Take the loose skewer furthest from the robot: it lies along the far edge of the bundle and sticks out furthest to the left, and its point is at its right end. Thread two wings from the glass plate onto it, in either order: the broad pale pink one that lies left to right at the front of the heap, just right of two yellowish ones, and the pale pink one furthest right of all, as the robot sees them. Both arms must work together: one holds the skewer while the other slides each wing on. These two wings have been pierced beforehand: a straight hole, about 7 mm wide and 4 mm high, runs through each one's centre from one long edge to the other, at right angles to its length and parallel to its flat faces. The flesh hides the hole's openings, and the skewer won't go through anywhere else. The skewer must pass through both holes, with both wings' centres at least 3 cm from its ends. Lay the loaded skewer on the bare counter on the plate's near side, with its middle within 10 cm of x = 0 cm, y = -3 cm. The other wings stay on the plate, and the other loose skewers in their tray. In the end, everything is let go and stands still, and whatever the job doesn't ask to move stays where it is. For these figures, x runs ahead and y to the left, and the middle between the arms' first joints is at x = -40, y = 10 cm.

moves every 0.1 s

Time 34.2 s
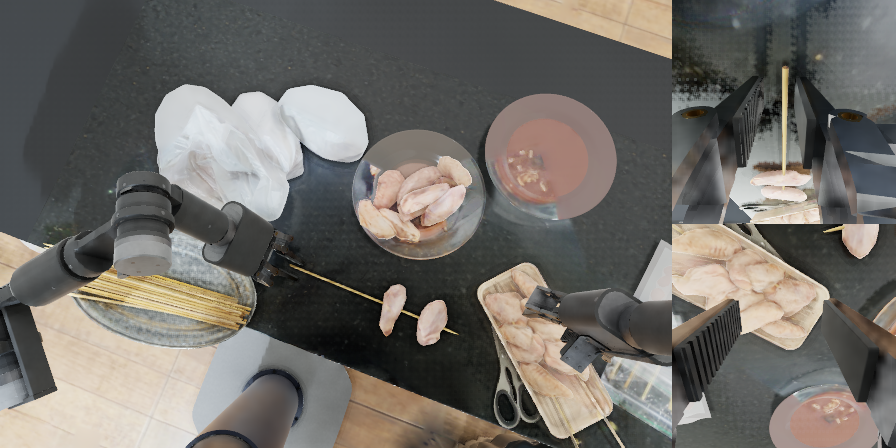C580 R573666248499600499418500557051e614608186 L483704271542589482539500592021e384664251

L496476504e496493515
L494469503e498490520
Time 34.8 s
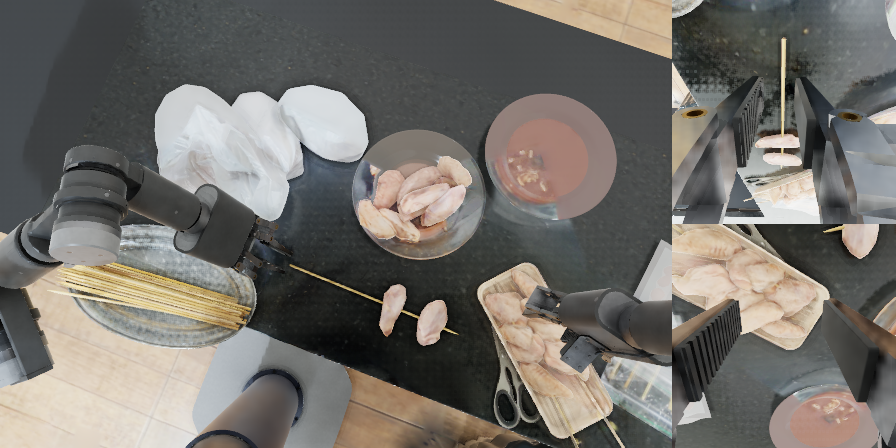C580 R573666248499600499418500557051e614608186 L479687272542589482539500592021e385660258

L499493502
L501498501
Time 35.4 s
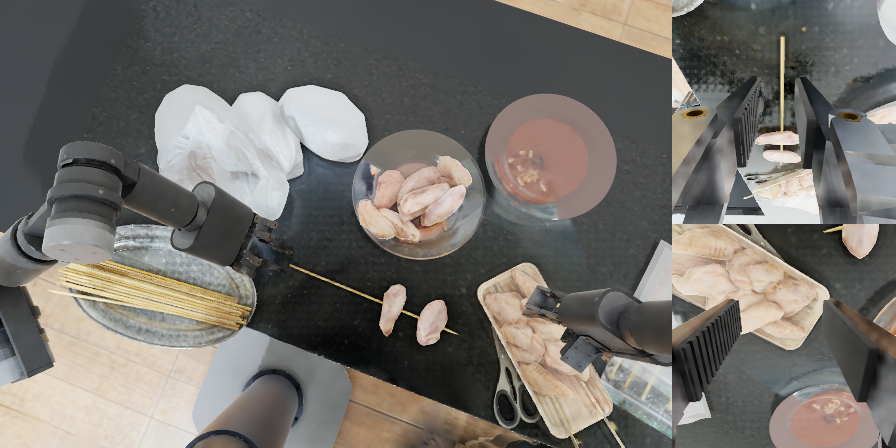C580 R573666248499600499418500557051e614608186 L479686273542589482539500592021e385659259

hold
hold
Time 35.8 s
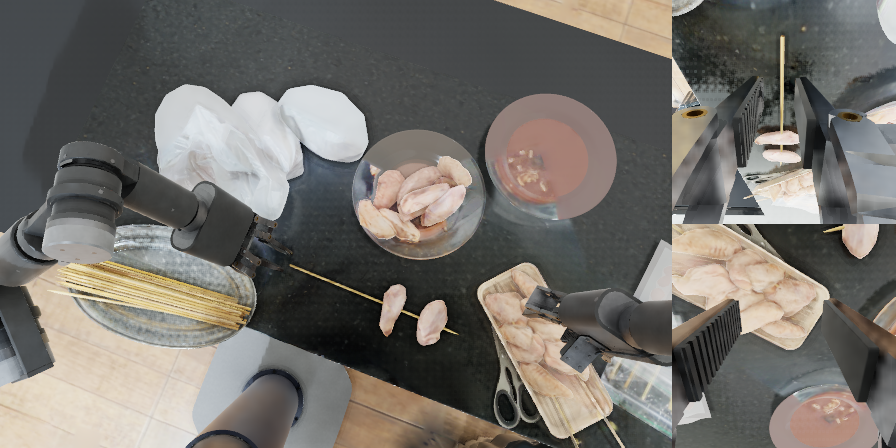C580 R573666248499600499418500557051e614608186 L479686273543589482539500592021e385659259

hold
hold
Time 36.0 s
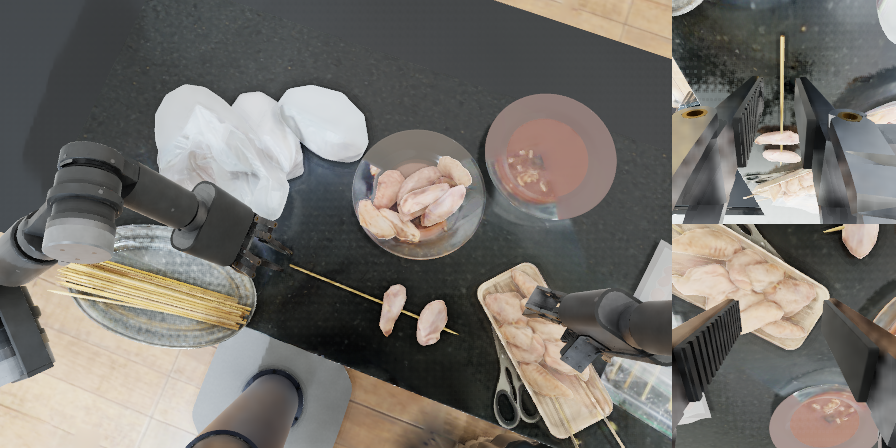C580 R573666248499600499418500557051e614608186 L479686273543589482539500592021e385659259

hold
hold
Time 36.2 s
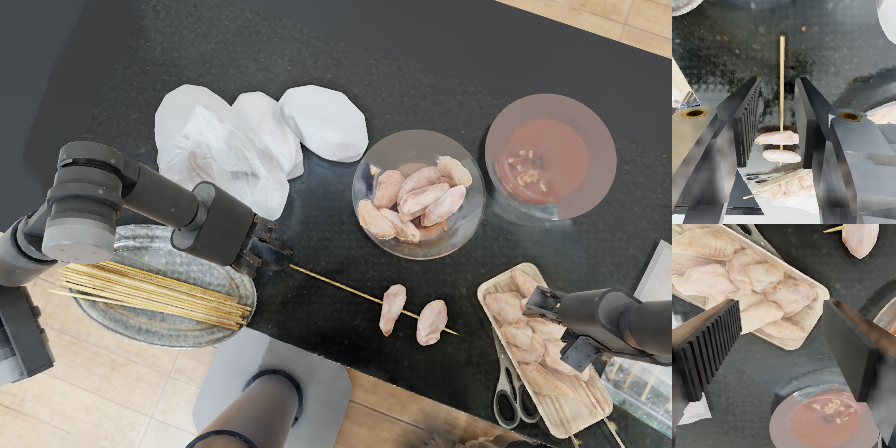C580 R573666248499600499418500557051e614608186 L479686273543589482539500592021e385659259

done
